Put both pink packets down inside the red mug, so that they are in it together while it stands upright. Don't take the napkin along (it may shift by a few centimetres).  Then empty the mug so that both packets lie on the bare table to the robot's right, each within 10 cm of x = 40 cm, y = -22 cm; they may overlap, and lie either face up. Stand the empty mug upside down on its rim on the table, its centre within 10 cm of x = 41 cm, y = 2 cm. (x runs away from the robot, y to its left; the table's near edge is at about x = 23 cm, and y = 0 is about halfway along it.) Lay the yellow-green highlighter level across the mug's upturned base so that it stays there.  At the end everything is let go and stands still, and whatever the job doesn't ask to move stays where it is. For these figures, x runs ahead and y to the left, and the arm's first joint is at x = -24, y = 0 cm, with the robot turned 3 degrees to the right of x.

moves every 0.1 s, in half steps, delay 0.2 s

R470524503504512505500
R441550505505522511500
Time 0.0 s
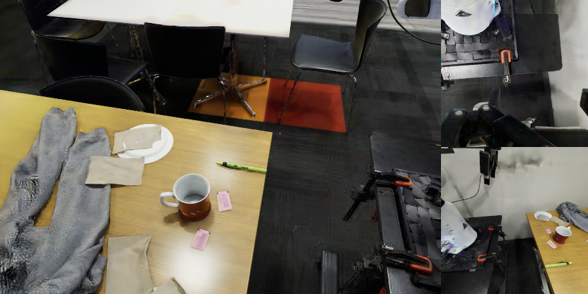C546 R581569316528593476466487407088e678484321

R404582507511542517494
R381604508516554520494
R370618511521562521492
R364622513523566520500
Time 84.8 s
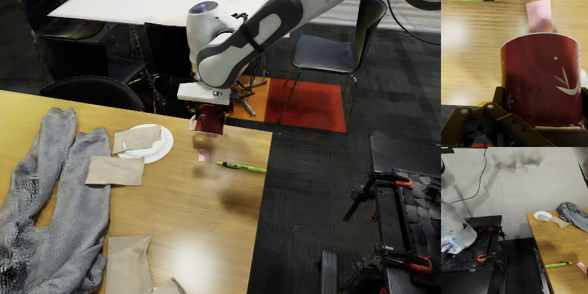C546 R491648425503599510402501518082e575522365

R490498438568498490490
R479502408568498490490
R469510380569496492490
R463518361570496490490
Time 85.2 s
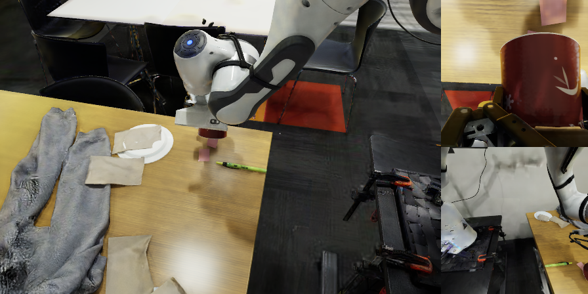C546 R493647421511590543402503520082e569520346

R463520352564496490490
R461518353556496492490
R454512357541496496490
R451506362527496498490e499556411
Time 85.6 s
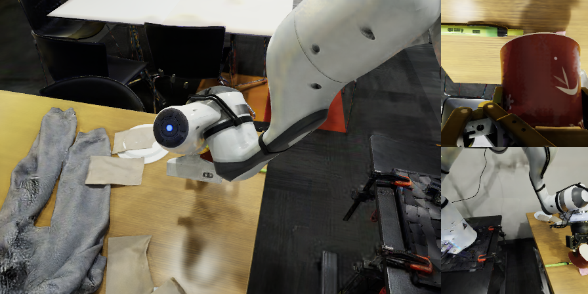C546 R491648401515574565402502520082e564524323

R451514375516496499490
R454526378510498499490
R465544408506498500490
R472562433
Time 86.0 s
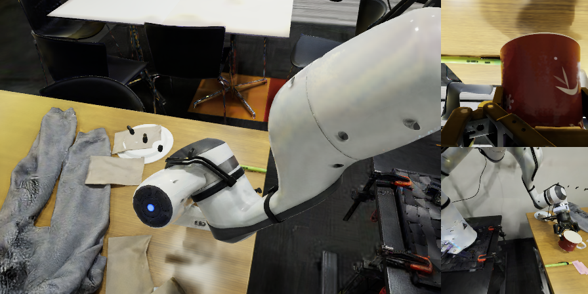C546 R486650376516563576402501519082e565531306

R480560466
R483552486
R483536492
R483524492
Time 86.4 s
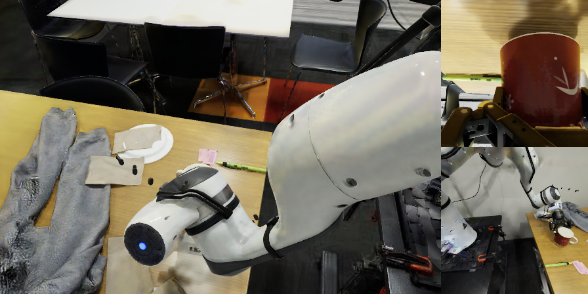C546 R484655366515563577402501518082e565536302

R483516491
R485512490
R486512489
R488514489
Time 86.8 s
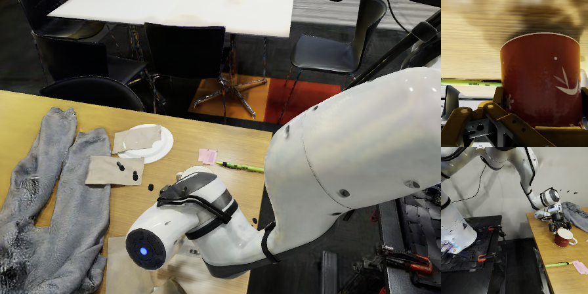C546 R484658367515562577402501518082e564539302

R489514491
R490512493
R493506498
R496500499
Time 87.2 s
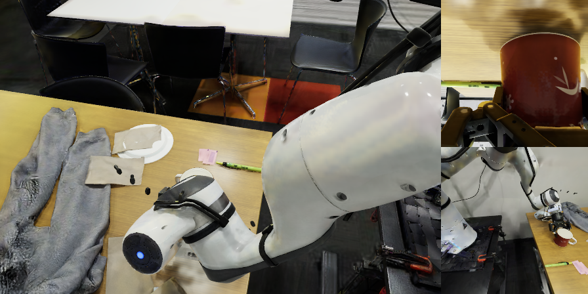C546 R483659365515562577402501519082e563540302

hold
hold
hold
hold
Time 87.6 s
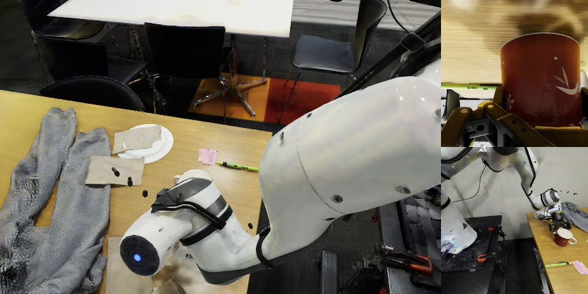C546 R482659365515562577402501519082e563541302

R502498499500500500514
R502498499500500500507
R504498499500500500507
R504498499
R503490489
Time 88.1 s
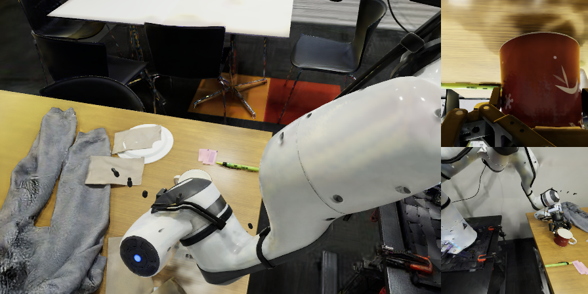C546 R482659365515561577402501519088e563541302

R501482477
R497468455
R494454437
R491438421
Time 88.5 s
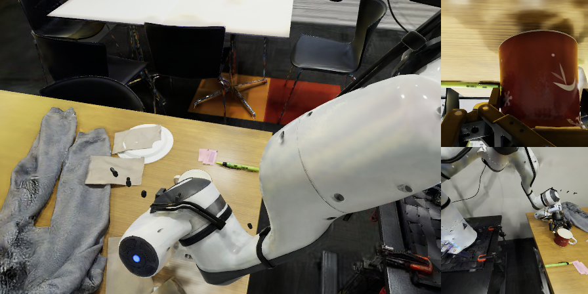C546 R482658364515561577402500519088e563540302

R492426410498500499500
R510424443470498505500
R529424479442496509500
R557442525422476504493
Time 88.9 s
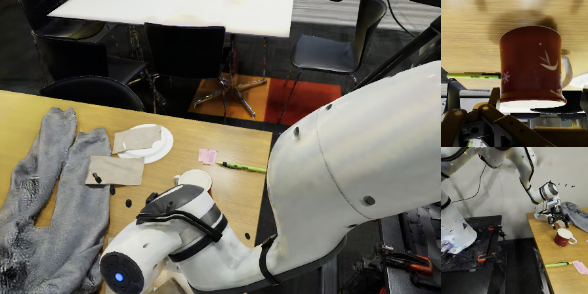C546 R479649354514562578402499518088e566534301

R578454554411456501493
R598470565409436495487
R606480556414428492493
R589484528438440493495
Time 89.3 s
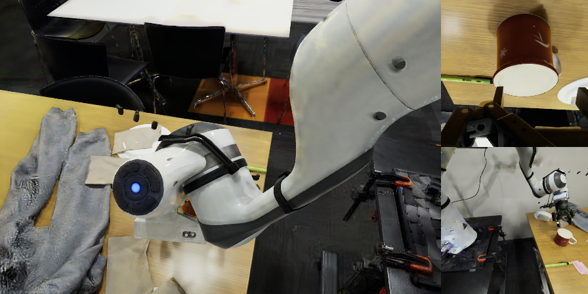C546 R480641360503583556400500505080e571515312

R578488523448438492491
R557494504462448492491
R556504513462440490494
R546504516469448493500
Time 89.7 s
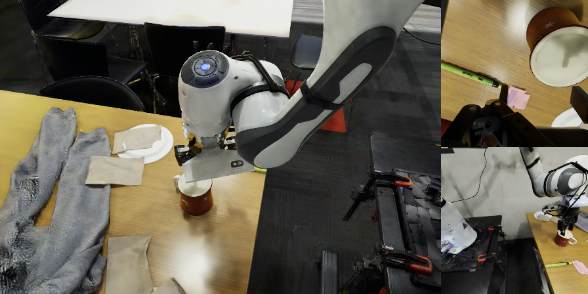C546 R490638370496596529402502478071e579501332

R556508540469434488489
R548508536476444490489
R560510549475430486492
R549510533480444489500
